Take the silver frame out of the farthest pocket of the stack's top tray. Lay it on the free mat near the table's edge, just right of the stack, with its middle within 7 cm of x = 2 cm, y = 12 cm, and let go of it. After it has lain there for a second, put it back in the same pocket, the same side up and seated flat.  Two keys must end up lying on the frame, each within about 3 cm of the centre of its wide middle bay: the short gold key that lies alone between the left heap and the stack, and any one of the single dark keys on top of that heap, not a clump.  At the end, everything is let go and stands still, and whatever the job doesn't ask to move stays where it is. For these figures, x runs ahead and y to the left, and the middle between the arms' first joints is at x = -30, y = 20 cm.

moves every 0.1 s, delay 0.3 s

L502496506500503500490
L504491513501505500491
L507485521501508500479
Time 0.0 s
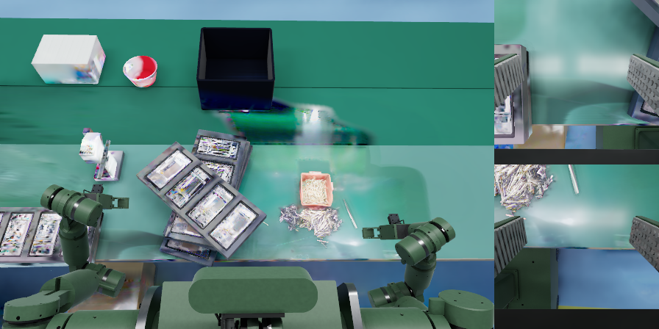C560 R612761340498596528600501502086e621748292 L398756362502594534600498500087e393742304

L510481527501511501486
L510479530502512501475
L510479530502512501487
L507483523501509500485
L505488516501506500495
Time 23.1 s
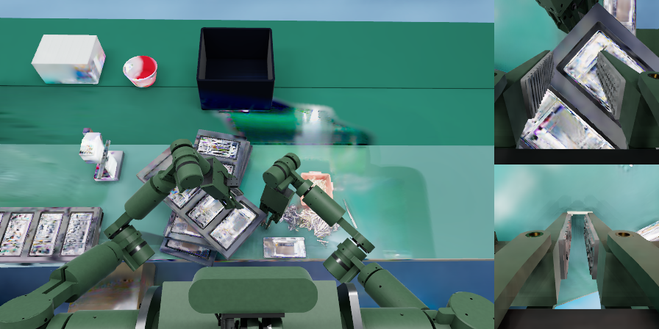C560 R525799360484596478581501442012e583725318 L502754364541591500501499400040e421720327

R524482482500513500500
R519485486500510500500
R514489490500507500500
R507495495500503501500
hold
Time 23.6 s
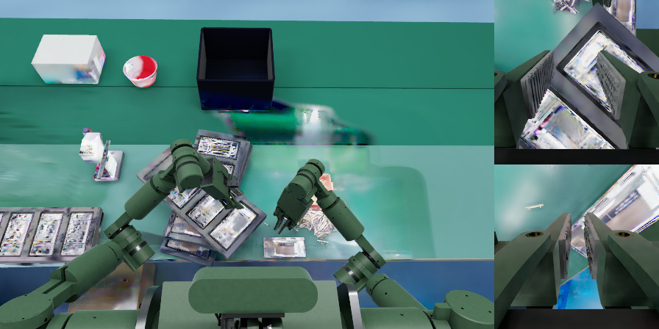C560 R537789351480596482567500426012e593735311 L502754364541591500501499400040e421720327

hold
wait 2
R496504503500498499506
R492507506501497499506
R491507506501497499505
R492506505501497499500
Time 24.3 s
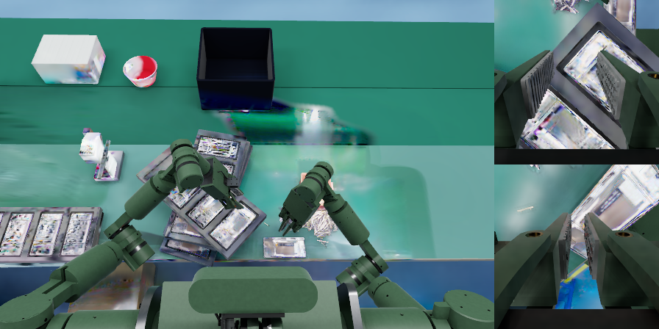C560 R540787350479596483565500424012e594737309 L502754364541591500501499400040e421720327

R492506506501496499514
R492508506501496499514
R492507506501496499510
R492506505501497499500
R492506505501497499500
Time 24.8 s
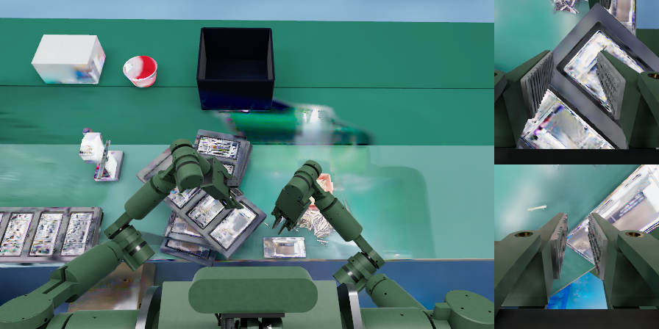C560 R535791353482597483569501428023e591734312 L502754364541591500501499400040e421720327

R494506505501497499500
R495504504501498499500
R495504504500498499500
R495504504500498499500
R496503503501498499500
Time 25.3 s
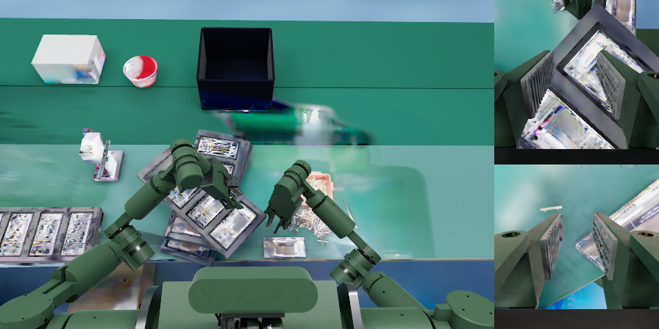C560 R531795356484597484573501432028e588732313 L502754364541591500501499400040e421720327

R497502502
R497502502500499500508
R497503502500498500508
R497503502501498500506
R497502502
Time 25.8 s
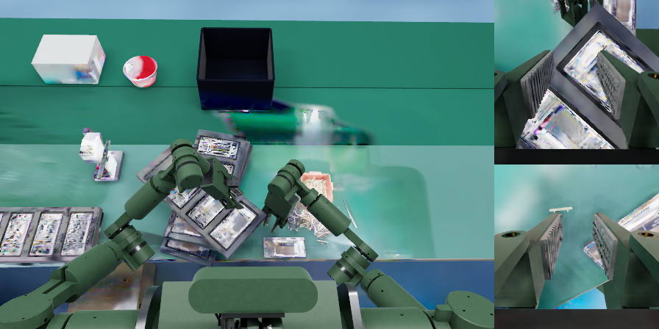C560 R529797357486598484576500434028e586730315 L502754364541591500501499400040e421720327

R498502502
R498502502500499499500
R498501501
R498501501
R499502501
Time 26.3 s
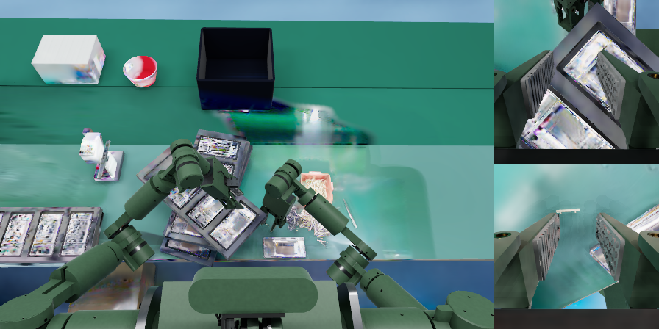C560 R527798358487598484577500436034e585729315 L502754364541591500501499400040e421720327

R499501501500499500500
R498501501
R498501501
R499501501501499500500
R499501501
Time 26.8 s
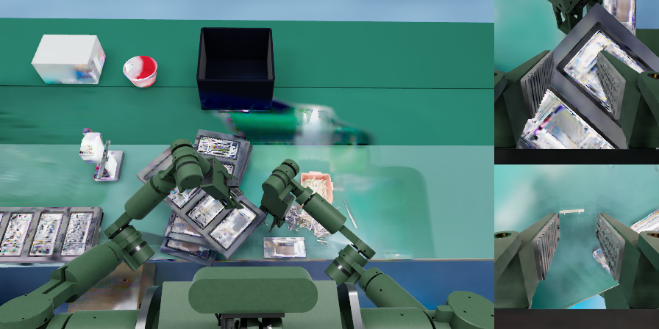C560 R526799359487598484578500437034e584728316 L502754364541591500501499400040e421720327

R498502501
R498502502500499499500
R499501501
R499500501
hold
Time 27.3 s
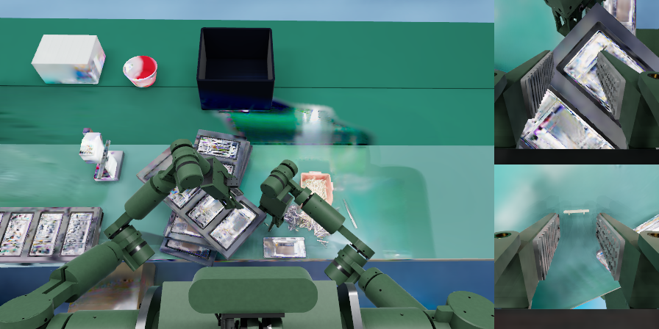C560 R525800359488598485578500438034e583727316 L502754364541591500501499400040e421720327

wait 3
R501501500
R501502500
hold
R500502500500501500500
R500502500
R501502500
R501502500
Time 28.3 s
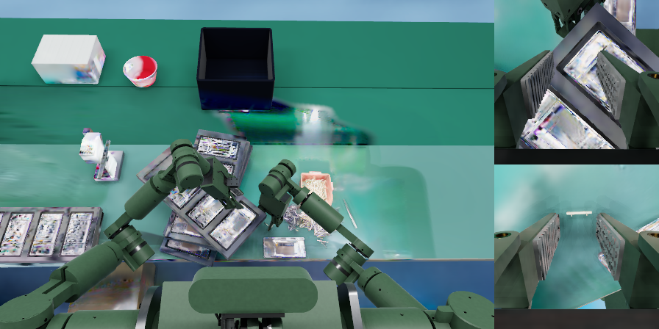C560 R525800360488598485579500438034e582726316 L502754364541591500501499400040e421720327

hold
R500502500
hold
hold
R500501500
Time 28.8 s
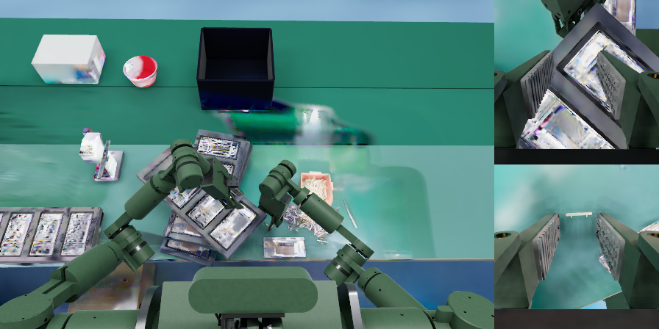C560 R525801360488598485578500438034e582727316 L502754364541591500501499400040e421720327

R500502500
hold
R500501500
R500500500
hold
R500499500
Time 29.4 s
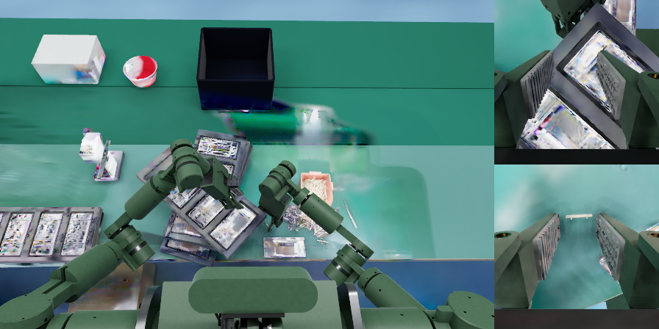C560 R525802360488598485578500438034e582727316 L502754364541591500501499400040e421720327

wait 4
R500501500
R500501500500500500478
R500500500500500500478
R500500500500500500486
R501501500500500500493
R501501500500500500493
R500501500500500500493
hold
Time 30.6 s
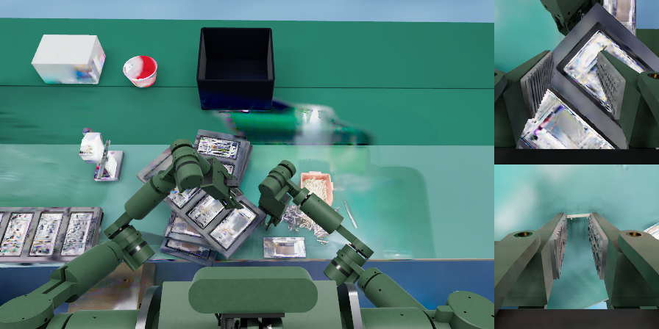C560 R525801360488598485578500438019e583727315 L502754364541591500501499400040e421720327

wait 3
R504494497500502500490
R507488495500503500490
R515484489500508500504
R522481483500512500500
R524482482500512500490
R524482483500512500490
R518485487500509501504
R513489490500507501500
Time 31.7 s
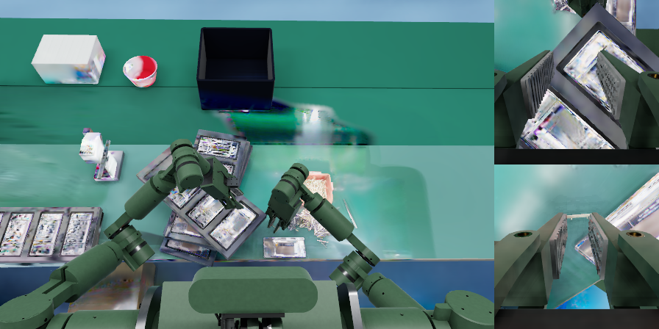C560 R533793354487598487569500428019e588733312 L502754364541591500501499400040e421720327

R506495495500504500490
hold
R500500500500500500504
hold
R505513492500502500490e511509490
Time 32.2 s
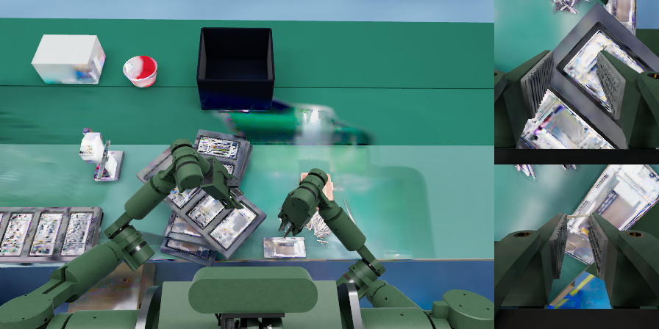C560 R541787349485598489559500419019e593739306 L502754364541591500501499400040e421720327

R513537472500506500490e531523471
R514541463500506500504e535524465
R508521478e517512481
R502504495499500500490
hold
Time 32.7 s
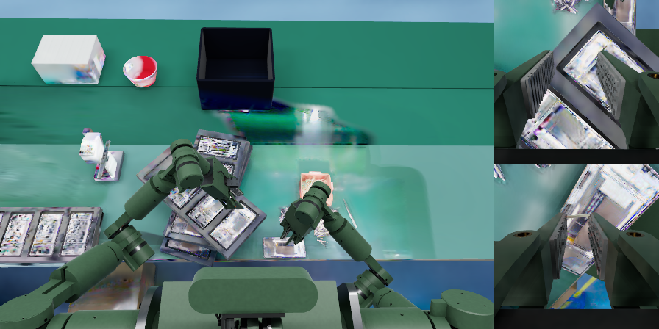C560 R543797342484598490554501416019e599743301 L502754364541591500501499400040e421720327

R500500500500500500504
hold
R500500500500500500490
R500499500500500500514
R499500500500500500512
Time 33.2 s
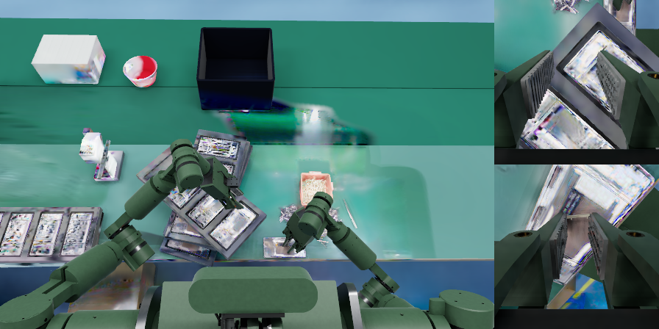C560 R545800338484598490553500415019e603746297 L502754364541591500501499400040e421720327

R499500500500500500509
hold
hold
hold
hold
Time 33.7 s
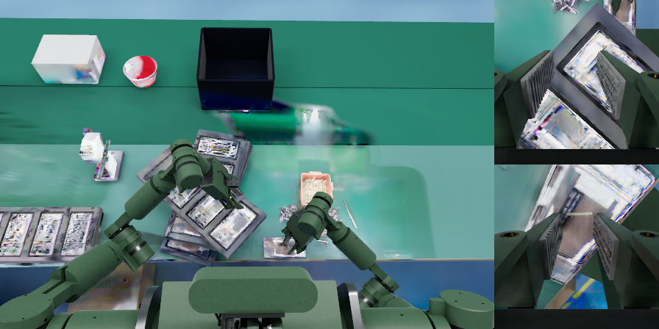C560 R545800338484598490553500415029e603746297 L502754364541591500501499400040e421720327

R500490503501502499500
R501480507501504498500
R500478519502509497500
R500480528503515495500
R500484524502513495500
R499489517502509497500
R500494509501505499500
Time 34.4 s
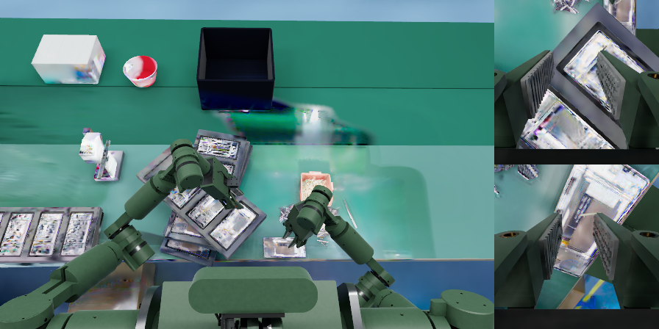C560 R545792344487599493544500410029e600743301 L502754364541591500501499400040e421720327

R500499502
hold
hold
hold
R501507509500503498500e504495507
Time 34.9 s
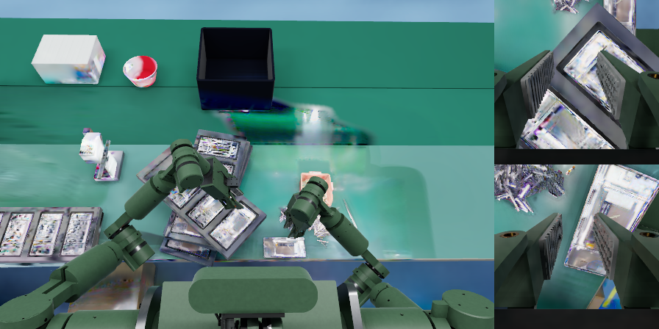C560 R545788350490599497533500406029e597739306 L502754364541591500501499400040e421720327

R508523530501512494500e515485522
R521533547502520491500e523477531
R525526540502517493500e518480524
R514510518501507497500e508491510
R503501503
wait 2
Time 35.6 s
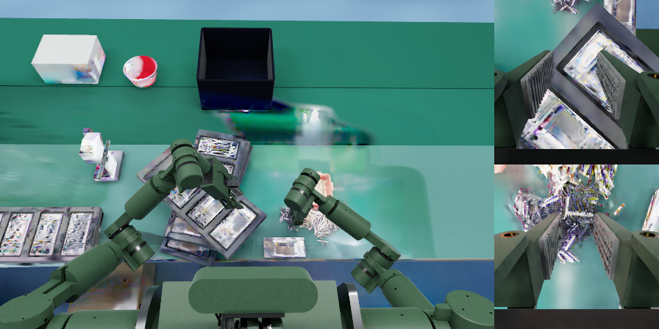C560 R551800365499600500510500401029e603733315 L502754364541591500501499400040e421720327

hold
R500501500
R499502500
hold
R500501500
R500502500
hold
R500501500
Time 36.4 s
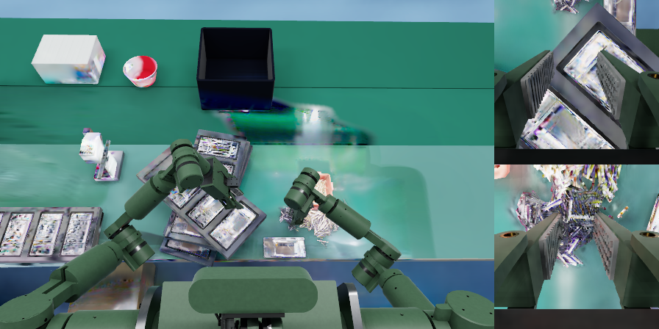C560 R551800366499600500510500400029e603732316 L502754364541591500501499400040e421720327

R500501500
R500502500
R500500500
R500500500
R500500500
R500498500
R500498500
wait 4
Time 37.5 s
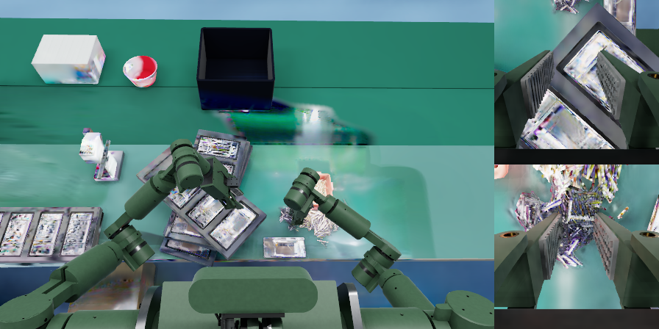C560 R551800366500600500510500400029e603732316 L502754364541591500501499400040e421720327

hold
hold
hold
R500501499
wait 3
R500501500500500500481
R500501500500500500481
R500500500500500500488
R500500500500500500495
R500501500500500500495
R500501500500500500495
R500491496500498500504
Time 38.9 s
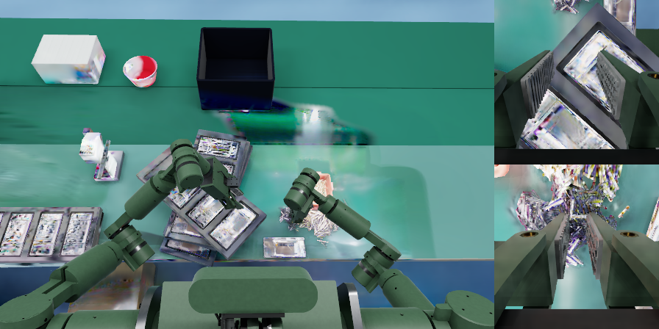C560 R551800366499600500510500400015e603732316 L502754364541591500501499400040e421720327

R499481492500496500500
R496479483500489500500
R495481474500483500500
R496485477500486500500
R497489484500490500500
R499495492500495500500
hold
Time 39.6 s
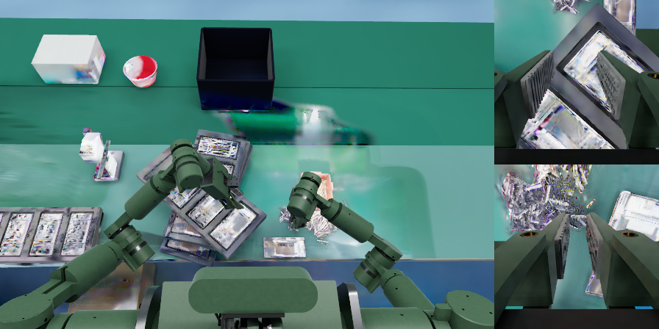C560 R550791357500600500527500404015e604733315 L502754364541591500501499400040e421720327

hold
hold
R491512485501496500500e498507492
R475533455501490500500e495520476
R471535446499489500500e493521473
R486516471499495500500e496509487
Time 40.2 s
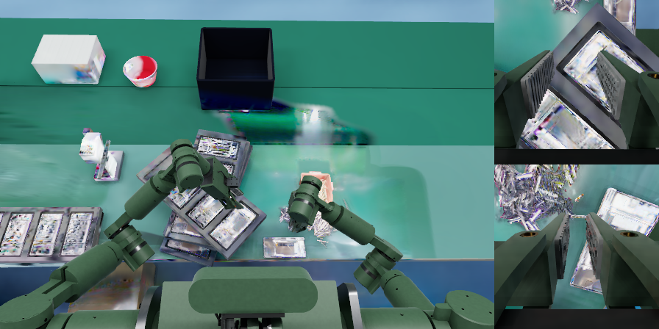C560 R549790353500600500535500406015e604734314 L502754364541591500501499400040e421720327

R497503494
hold
hold
hold
R500500500500500500514
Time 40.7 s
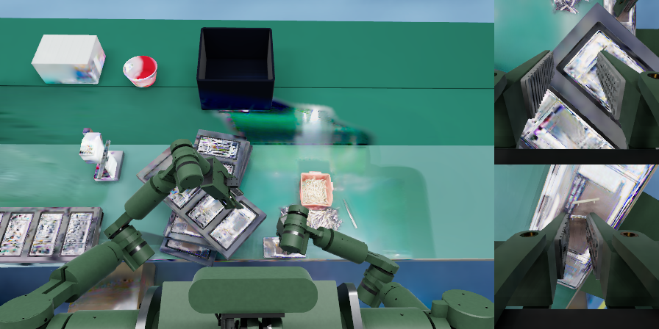C560 R541800338500600500544500410015e603740307 L502754364541591500501499400040e421720327

R500500500500500500514
R500500500500500500511
hold
hold
hold
hold
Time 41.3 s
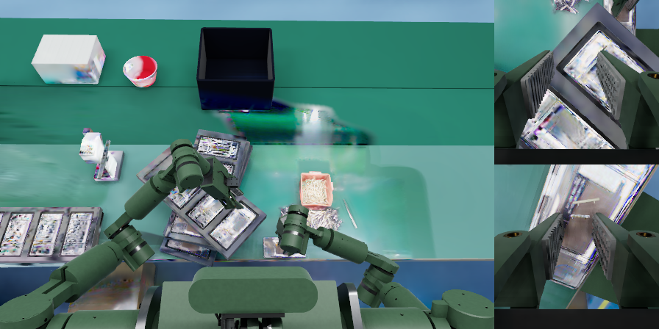C560 R541800338500600500544500410026e603739307 L502754364541591500501499400040e421720327

R503489500
R506479500500498500500
R523474501500493500500
R540472501500489500500
R545472502500488500500
R546472501500488500500
R545473501501489501500
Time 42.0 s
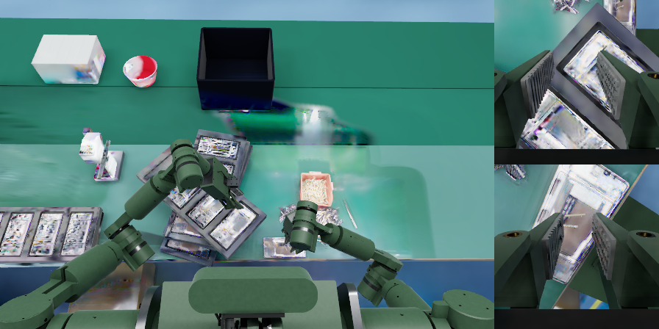C560 R549791338500600500551500414026e607738309 L502754364541591500501499400040e421720327

R545472501501488501500
R545472501500488500500
R545472502500488500500
R535478502500491500500
R526484501501494500500
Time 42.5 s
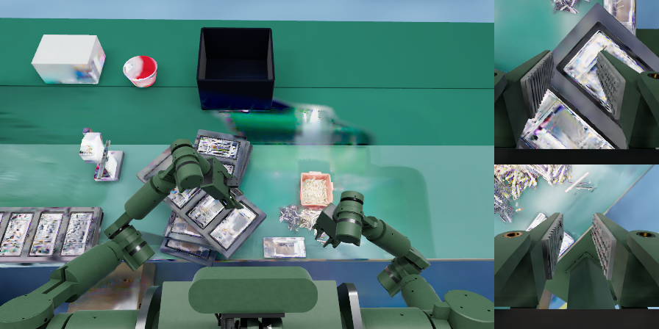C560 R573776338500600500570500428026e624735311 L502754364541591500501499400040e421720327

R512492500501497500500
R503498501
hold
hold
hold
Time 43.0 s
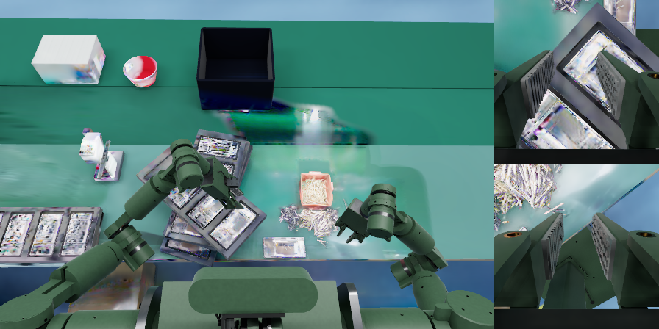C560 R587767339500600500578500438026e634731311 L502754364541591500501499400040e423720326

L520506487e514503494
L562513457499500501500e544506482
L590508435e564503472
L574498445501501499500e552499475
L529497477e519500489
L505499495
L500500500
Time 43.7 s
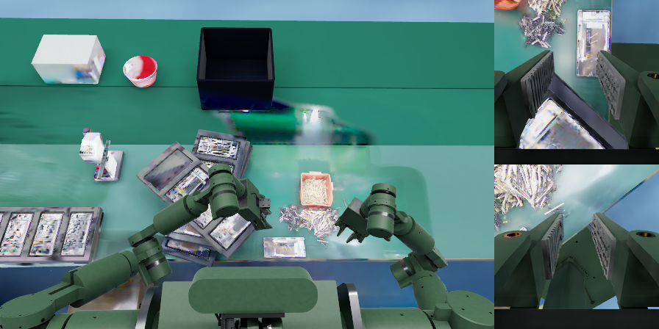C560 R587767339500600500578500438026e634731312 L528757346540592500502499400040e438721319

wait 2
L504509501e500503498
L514532500499499500500e500510491
L521558498e501518484
L522575494e500522478
L519581489e500523476
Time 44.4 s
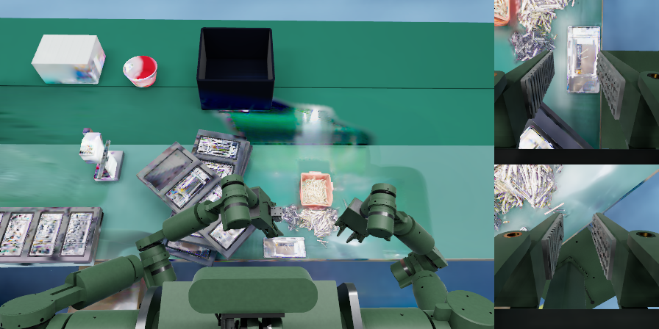C560 R587767339500600500578500438026e634731312 L534761343541591500502500400040e442722316

L512570486500501500500e499519479
L506543489e499512487
L502517495e500504495
L500503499
hold
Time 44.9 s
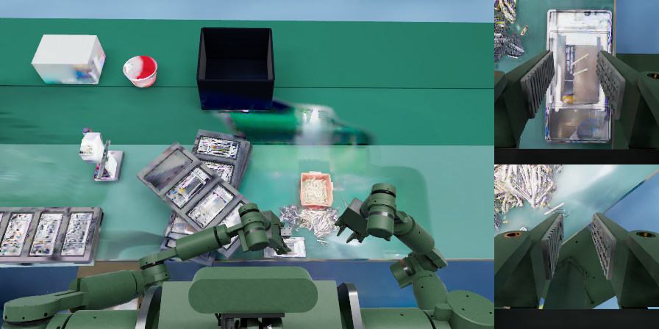C560 R587767339500600500578500438026e634731312 L544796339542591500502499400040e443732306

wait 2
L500501500
L500502500
L500502499e507504488
L500503499e509505485
L501502498
L500501500
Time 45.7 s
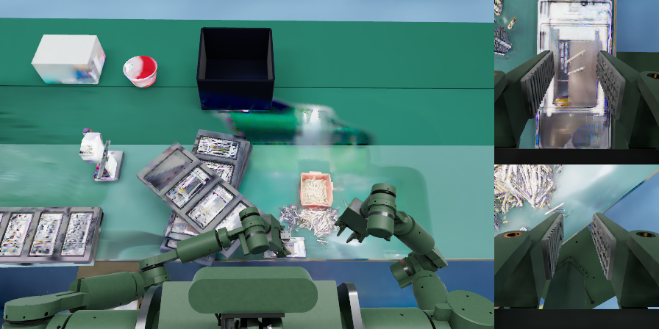C560 R587767339500600500578500438026e634731312 L544800339541591500502500400040e443733304

L500501500
L500502500e505502492
Le506502491
L500500500
L500500500
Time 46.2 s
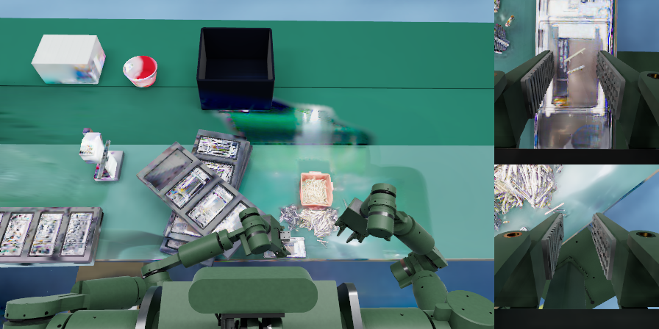C560 R587767339500600500578500438026e634731312 L544800339541591500502499400040e445734301

hold
hold
L500501500500500500509
L500502500500500500509
L500501500500500500515
L500500500500500500511
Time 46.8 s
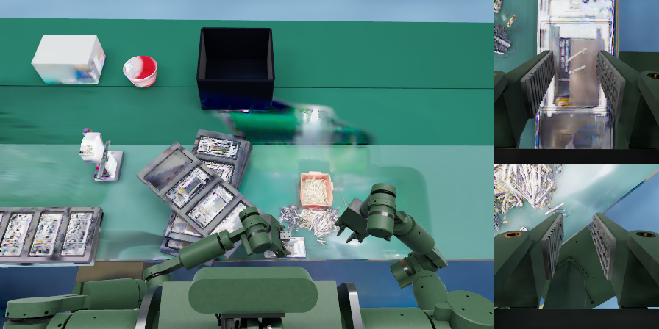C560 R587767339500600500578500438026e634731312 L544800339541591500502499400040e446734299

L500501500500500500510
L500501500500500500510
L500500500500500500510
L500500500500500500510
L500500500500500500510
L500500500500500500510
L500501500500500500510
L496491498500501500510e499501501
L488471492500505500510e496501503
L482458488501509500510e494501504
L484466491501507500510e495501504
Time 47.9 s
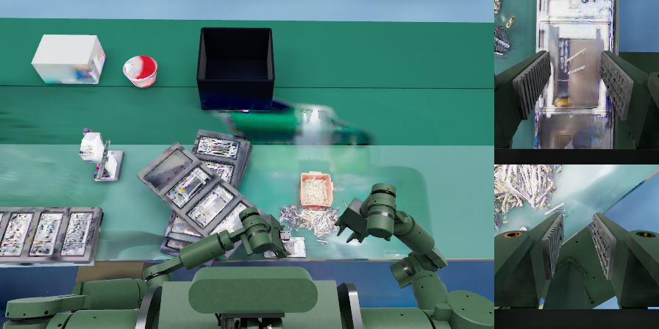C560 R587767339500600500578500438026e634731312 L544800339541591500501499400046e446735299

L494486497500502500510e498500502
L499497500500501500510
L500500500500500500510
L500500500500500500510
L500500500500500500510
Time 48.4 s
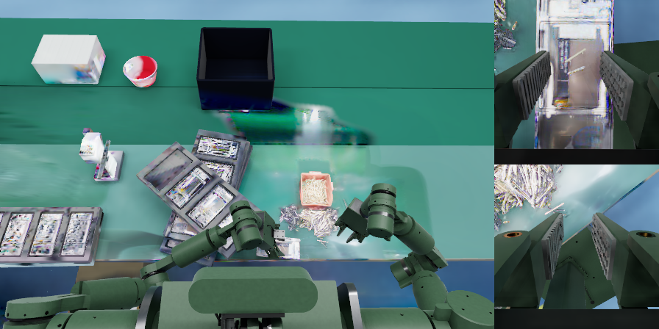C560 R587767339500600500578500438026e634731312 L538787335541591496492500400046e444735301

L500492498500503500510e500497504
L497472491499510499510e499489515
L492452484499518499510e498481526
L486444480501523499510e498475531
L483448480502522500510e498475528
L487467487502515501510e499482518
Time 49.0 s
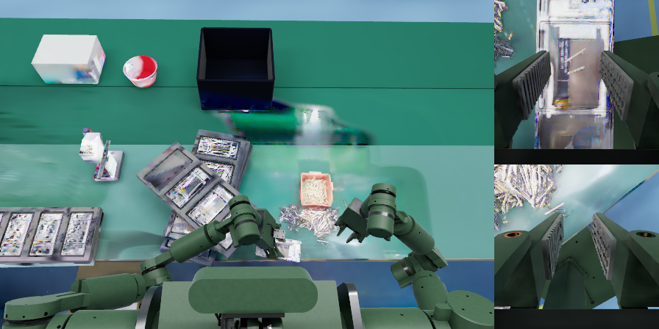C560 R587767339500600500578500438026e634731312 L536778331540591490480498402046e444732304

L496487497501506500510e500493506
L499497500500501500510
L500500500500500500510
L500500500500500500510
L500500500500500500510
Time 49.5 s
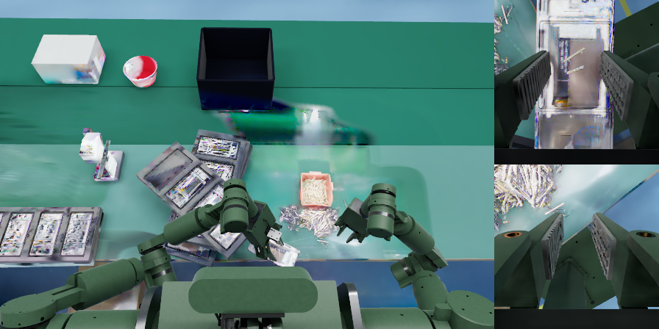C560 R587767339500600500578500438026e634731312 L530761324536591481455500411046e443723315

L499500505500498499510e498502500
L495498520500494499510e496502501
L488496539501488499510e493502502
L480495557501482498510e490504503
L469495570501477497510e487504504
L457496579501474498510e485505504
L443497583501471499510e485503504
